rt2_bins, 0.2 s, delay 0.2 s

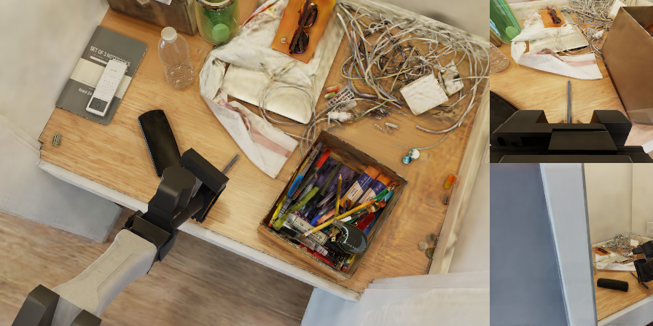R 501 -28 14, 71 -16 -68, -23 -97 -1, 28. Camera 360 -186 1007, 23 11 -97, 45 -89 0

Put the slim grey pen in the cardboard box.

0 128 128 128 128 128 128 158
